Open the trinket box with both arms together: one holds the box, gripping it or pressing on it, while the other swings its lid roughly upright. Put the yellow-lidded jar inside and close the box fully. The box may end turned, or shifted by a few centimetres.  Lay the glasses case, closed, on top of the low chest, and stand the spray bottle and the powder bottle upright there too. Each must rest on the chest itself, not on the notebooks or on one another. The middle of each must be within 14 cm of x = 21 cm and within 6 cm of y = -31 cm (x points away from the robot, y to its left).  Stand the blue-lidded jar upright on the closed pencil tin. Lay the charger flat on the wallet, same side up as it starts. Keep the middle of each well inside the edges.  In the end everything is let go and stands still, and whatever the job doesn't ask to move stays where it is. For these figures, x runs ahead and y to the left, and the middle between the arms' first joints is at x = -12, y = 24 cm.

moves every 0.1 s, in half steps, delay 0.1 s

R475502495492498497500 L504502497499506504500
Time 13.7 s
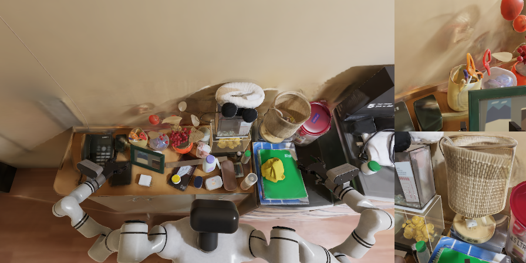C565 R616728326474559576594499533064e620714230 L407758336534561572590501457065e411736247

R451502492485498494500 L505506493495514509500
R436502488481494490500 L509508491492520513500
R434502487481494490500 L511508490490524517500
R430502489481494490500 L511510490490526519500
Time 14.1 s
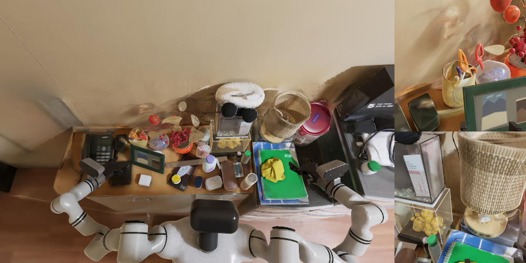C565 R606728324475568569594500534064e623710232 L408760334537566566585505448065e408734249

R428504489481494490500 L511510489490528519500
R430504489483494490500 L511510489490528519500
R430504491483494490500 L511508489490526519500
R430506493485494490500 L511508489490526519500
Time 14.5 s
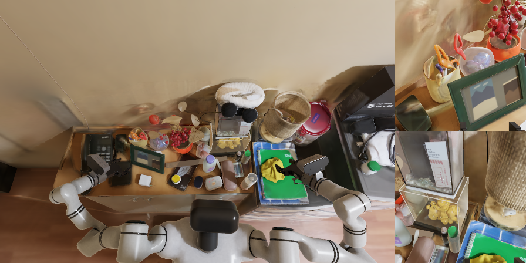C565 R592729322476578558593501536064e627700238 L410762332538575554572512432065e404729252

R431504495487494492500 L509508489490528519500
R431506495489494491500 L509510491488528520500
R429506497491494493500 L509510489488526520500
R429506499491496493500 L511508489490526519500
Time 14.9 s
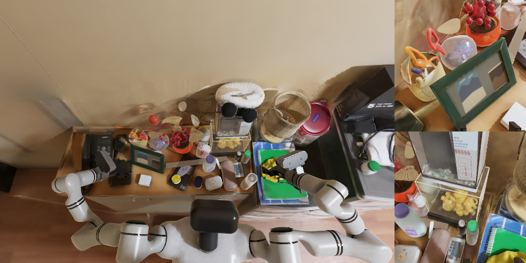C565 R577732321479585549592501538064e629687250 L413764329537584540556515418065e400725257

R430506501493496493500 L511508489490526519500e482470515
R430506507495494495500 L511508490490528517500e480468515
R429508511497494496500 L507506491492528519500
R427510514499496496500 L509508491490526519500
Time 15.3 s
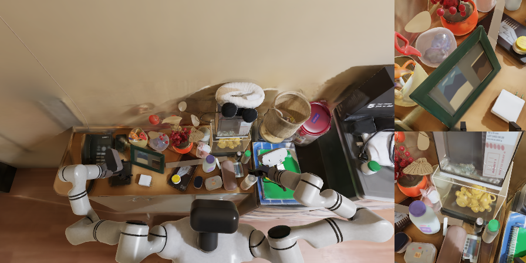C565 R564735320481588542592501539064e625676265 L415766327532591527537515408065e397720261

R425510514500494498500 L509510489490526519500
R424510508500494498500 L509508491490528519500
R426512502498496498500 L509508491490528519500e489468524
R423514498498494498500 L509506491490528519500e489466524
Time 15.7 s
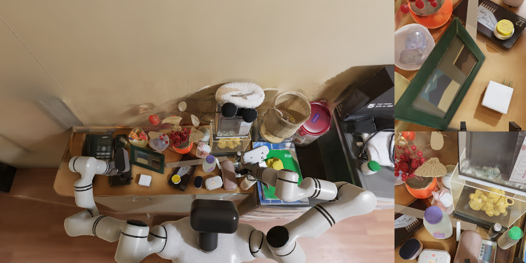C565 R550738322482590541592501540064e615673282 L417769324523596515517511402065e397716267

R425516496498494498500 L507506491492526519500
R429514497498494498500 L509506493492524517500
R439512500 L507506493492522515500
R452510502 L505504495493518511500e494474517
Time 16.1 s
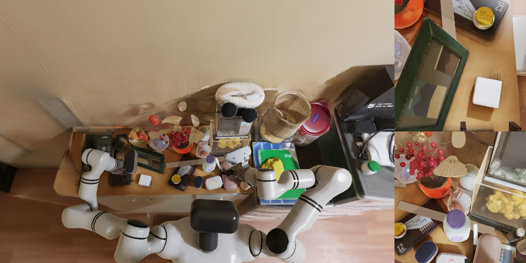C565 R536741322482591538591500542064e603673296 L419771322513599506499506400065e396712271

R474506499 L504500497497510506500e491474505
R480506501 L500498500499506506500
R480506501498500498500 L502502500499508506500
R476506501 L504502497499508504500
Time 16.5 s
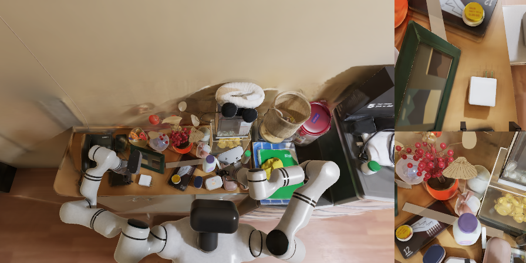C565 R530742322482591538591500542064e595674301 L419771321507600502490503401065e395708274

R480504501 L504502497499506504500e497484504
R486504500 L502502498499504504500e495480505
R488504502 L500498500498504502500
R490504501 L502500500498504502500
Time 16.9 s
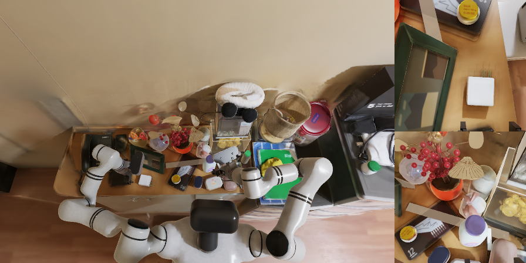C565 R527743322482591537590500543064e592675302 L420772321505600501487501401065e395706275

R490504499 L502500498498504502500
R490504499498500498500 L502502498499504504500
R492502501
Le496488501
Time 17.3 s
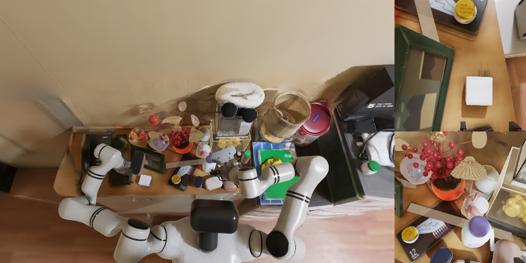C565 R524744322483591537590500543064e589675304 L420772321503600500485500401065e395705276

Le496488499
hold
hold
hold
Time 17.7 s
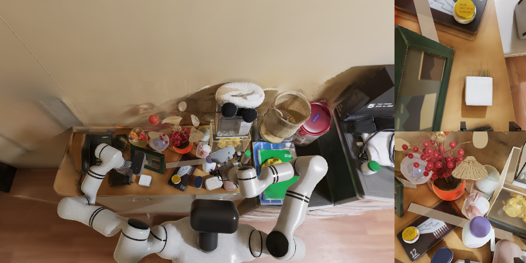C565 R524744322483591537590500543064e588675304 L420772320503600500484500401065e395705276

R490506517 L516516498
R480512535 L529532494
R472518544 L541544493500504498500
R468520547 L543550492
R479512527 L527532492
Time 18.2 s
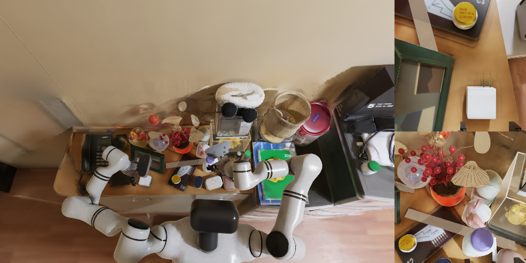C565 R521746329483592536590499543064e586678305 L426778320503600500484500401065e397709276

R485520520 L515532494
R487528522 L510538497
R487530522 L513542494
R491516511 L508524497
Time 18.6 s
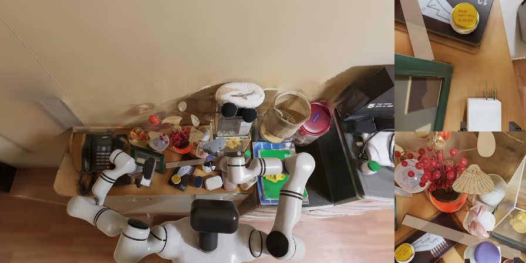C565 R518751334483592537590500543064e583681307 L429785319503600500483500401065e398713276

R495516507 L504520497
R495518507 L500522498
R497518506 L499524496
R497514506 L499520496
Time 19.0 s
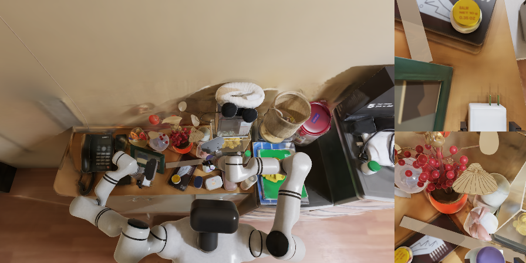C565 R517754336483592536590500543064e582684307 L430789319503600500483501401065e399715276

R497512504 L502516498
R497512504 L502514498
R497510504 L500514498
R499510504 L499514496
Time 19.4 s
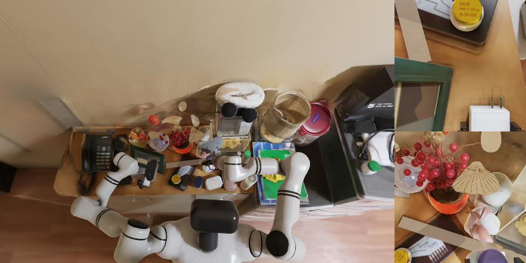C565 R516757337483592536590500543064e582686307 L430792319504600500483501401065e400717275

R497508504 L499512496
R498506502 L500508498
L500504498
hold
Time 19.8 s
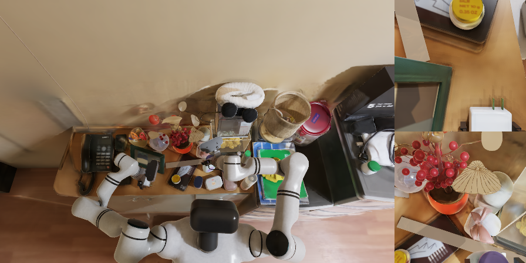C565 R516758337483592536590500543064e582687307 L430794319504600500483500401065e400718275

hold
hold
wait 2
R500500500500500502492 L498502498500500500492
R500500500500500502492 L498500498500500500492
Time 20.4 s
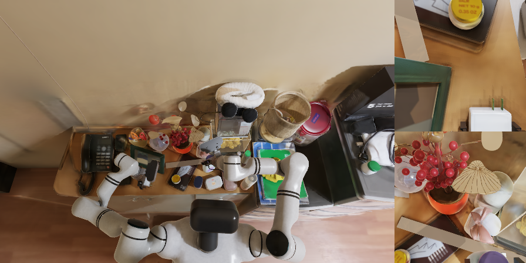C565 R516758337483592536590500543063e582687307 L430794319504600500483500401064e400718275

R500498502500500500484 L500500500500500500484
R500498502500500500484 L500500500500500500484
R500498500500500500484 L500500500500500500484
R500500500500500500484 L500500500500500500484
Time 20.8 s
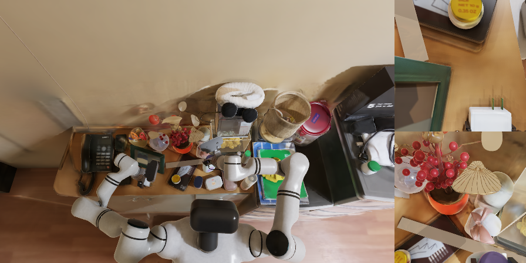C565 R516758338482591536590500543044e582687307 L430794319504600500483500401052e400718274

R500500500500500500484 L500500500500500500492
R500500500500500500484 L500500500500500500492
R500500500500500500492 L500500500500500500492
R500500500500500500492
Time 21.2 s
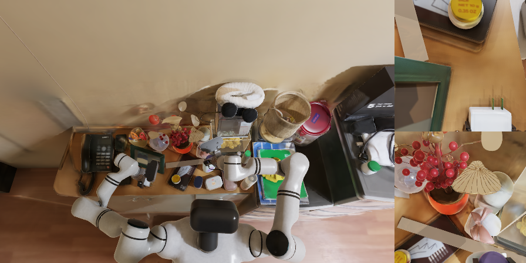C565 R516758338482591536590500543041e582687307 L430794319504600500483500401052e400718274

R500472500500500500492
R500444500
R499426504
R502426502
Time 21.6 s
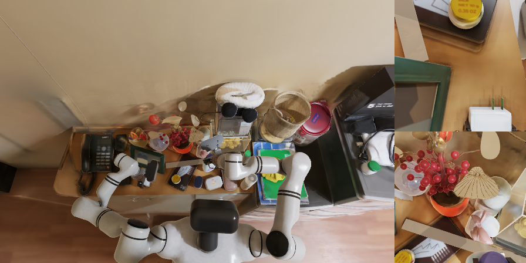C565 R515751337482592536590501543041e582683307 L430794319504600500483500401052e400718274

R500434502
R503434504
R504430501
R504436503
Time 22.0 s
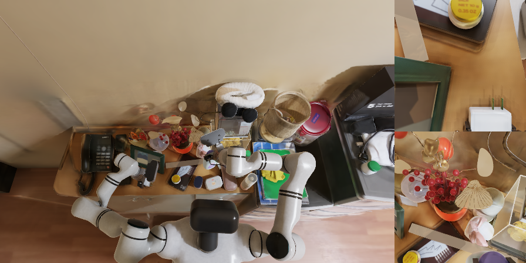C565 R516737337482592536590501543041e581676306 L430794319504600500483500401052e400718274

R520442501
R538442501500504500490
R535454503
R545472502502506500490
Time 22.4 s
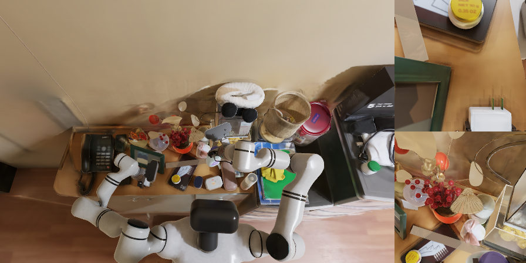C565 R520726337483592536591501542041e584670304 L430794319504600500483500401052e400718274

R561482500502506500490
R577488500500508498490
R577494500500508500490
R577496500500508500490
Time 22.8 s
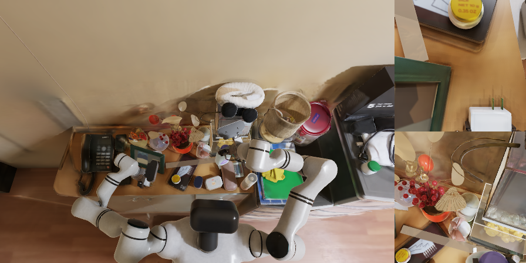C565 R532722337484591537592500539041e592668300 L430794319504600500483500401052e400718274

R577496500500510500490
R575496500500510500490
R577496500500510500490
R577498500500510500490
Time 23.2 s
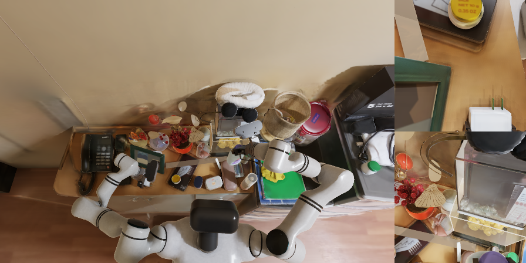C565 R547721337486591538594501533041e603670294 L430794319504600500483500401052e400718274

R577498500500512500490
R577500500500512498490
R577500500500512498490
R577500500500514500490
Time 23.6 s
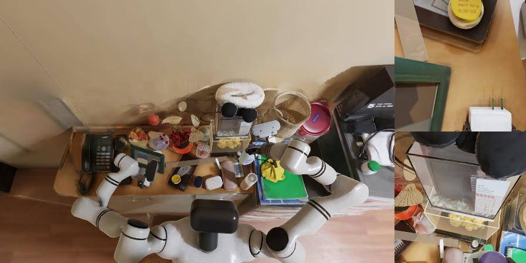C565 R561721337489591539596500527041e612671286 L430794319504600500483500401052e400718274

R577500500500516500490
R577500502498516500490
R575500502498514500490
R577500500500516500490
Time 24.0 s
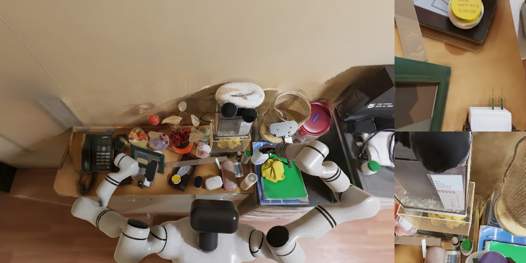C565 R576721337493591540598500518041e618672278 L430794319504600500483500401052e400718274

R577500500500516500490
R577500502500516500490
R575502502500516500490
R575502500500516500490
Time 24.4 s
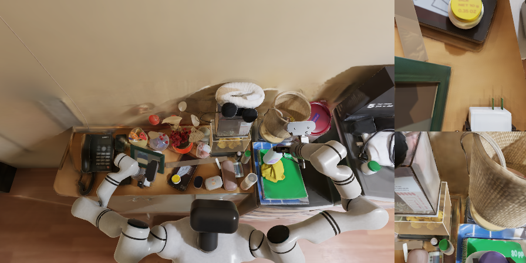C565 R591721337497591540600500508041e622673271 L430794319504600500483500401052e400718274

R575500500500516500490
R575500502500514500490
R575500502500514500490
R575502504500516500490
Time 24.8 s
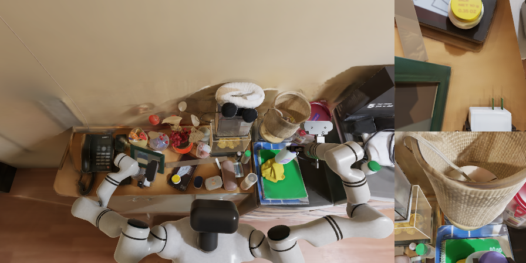C565 R608721337501592540600500497041e625674265 L430794319504600500483500401052e400717274

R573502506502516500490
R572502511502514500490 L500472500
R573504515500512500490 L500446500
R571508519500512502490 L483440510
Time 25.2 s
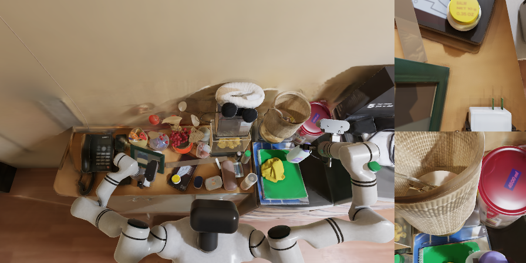C565 R621721339505591540599500489041e626674263 L430791318504600499483500401052e399716275

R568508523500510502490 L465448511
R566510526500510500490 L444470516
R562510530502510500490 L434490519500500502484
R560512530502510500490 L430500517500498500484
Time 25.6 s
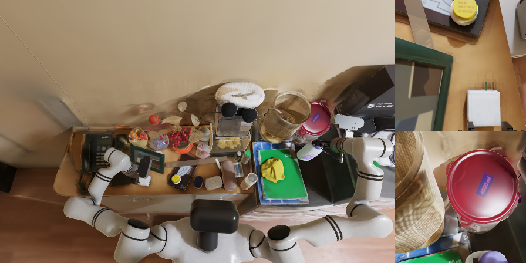C565 R635723343508592540598500482041e625675266 L423783321504600499482500402042e397710275

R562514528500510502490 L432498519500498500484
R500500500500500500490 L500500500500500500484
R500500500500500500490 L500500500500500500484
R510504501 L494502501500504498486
